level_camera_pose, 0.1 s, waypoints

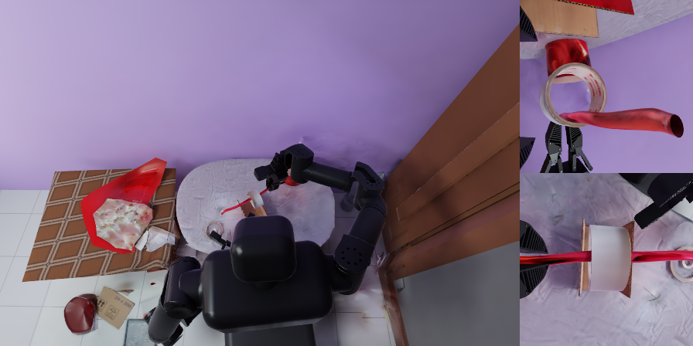R 29 1220 555, -24 96 -14, -49 1 87, 10. L -57 1270 439, 42 6 91, 19 -98 -2, 89. Camera 1440, -1 89 46, 100 2 0
R507805389476596486451501587010 L486818360542506591519402498089

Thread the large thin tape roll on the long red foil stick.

R507805389476596486451501587000 L479820360549509587532405492079
